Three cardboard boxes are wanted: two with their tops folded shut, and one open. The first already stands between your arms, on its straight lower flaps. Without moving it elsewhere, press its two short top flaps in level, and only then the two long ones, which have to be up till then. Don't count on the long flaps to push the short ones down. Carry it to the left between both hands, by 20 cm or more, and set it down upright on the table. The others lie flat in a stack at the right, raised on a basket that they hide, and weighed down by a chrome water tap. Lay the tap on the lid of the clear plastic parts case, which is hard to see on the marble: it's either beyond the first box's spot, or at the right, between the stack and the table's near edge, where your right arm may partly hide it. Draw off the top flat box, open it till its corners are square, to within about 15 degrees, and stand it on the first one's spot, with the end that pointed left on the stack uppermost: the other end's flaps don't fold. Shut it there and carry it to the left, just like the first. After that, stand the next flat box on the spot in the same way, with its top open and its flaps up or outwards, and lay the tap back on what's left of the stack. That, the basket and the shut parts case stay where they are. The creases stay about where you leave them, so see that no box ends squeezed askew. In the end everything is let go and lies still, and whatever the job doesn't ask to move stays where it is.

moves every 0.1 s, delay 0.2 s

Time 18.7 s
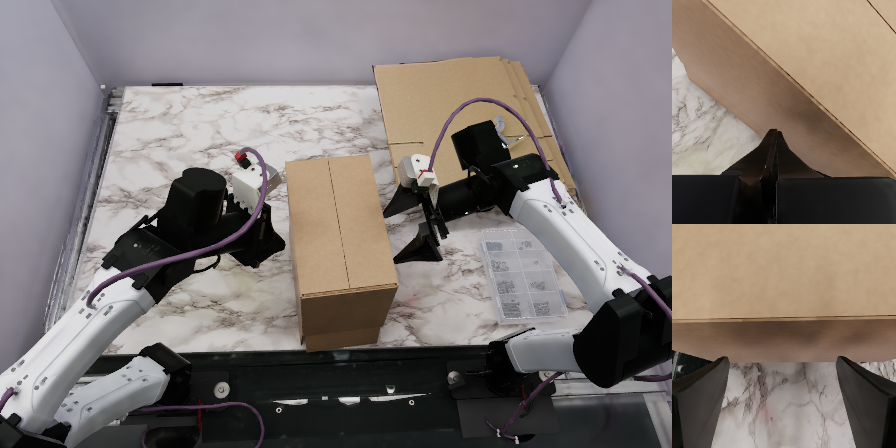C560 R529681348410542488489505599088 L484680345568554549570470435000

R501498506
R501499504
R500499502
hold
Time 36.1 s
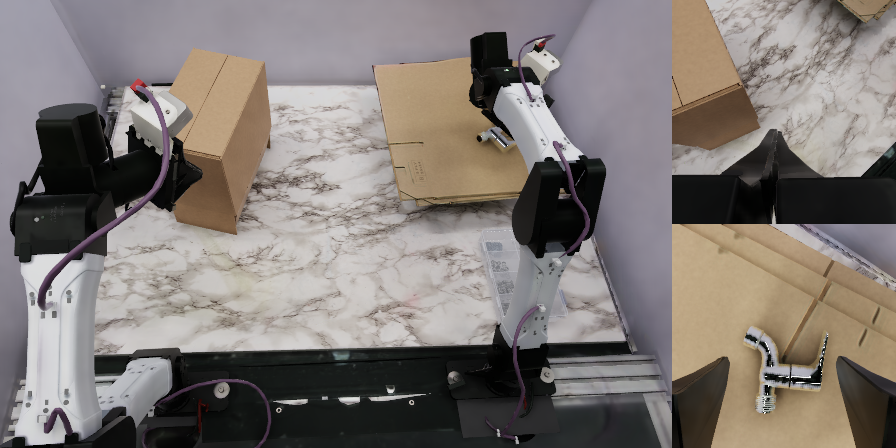C560 R599691427568558544556498417088 L454649357554543572580500440000

R498497500
R497498501
R497498501
R498498500
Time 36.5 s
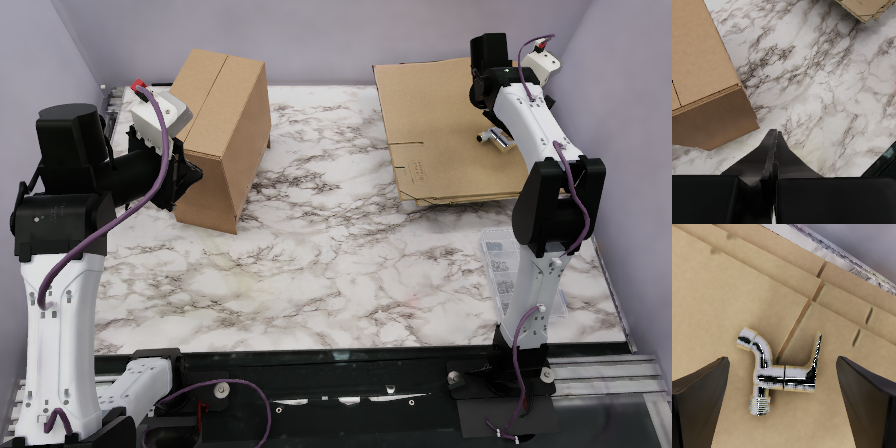C560 R600691426569558543555497416088 L455649357555543572580500440000

R498498500
R499498500
R499498500
R499498500
R499498500
R499498500
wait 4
R498507496501504501500
R496515493503508501500
R495522492502508501500
R494525492501507500500
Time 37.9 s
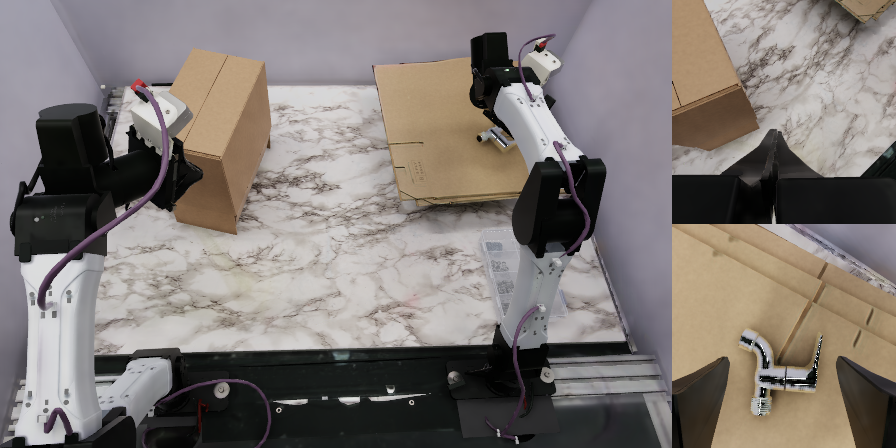C560 R600691426569558543554498416088 L455649357555543572580500440000

R495518496501505500500
R498515499501504499500
R500514500
R500516500500502499500
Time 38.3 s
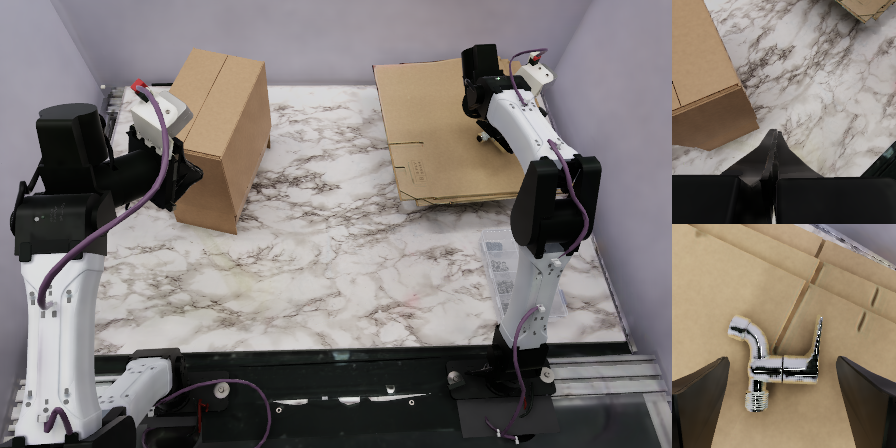C560 R598696424570558541551499414088 L455649357555543572580500440000

R500517498
R500517498
R500516497498501499500
R500514497
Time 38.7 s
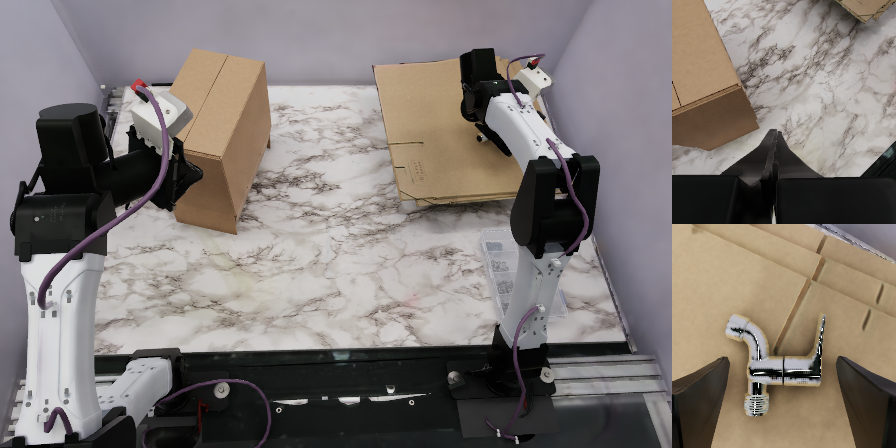C560 R598699424571558540550499414088 L455649357555543572580500440000

R500510498
R500509498
R500507498
R500507498
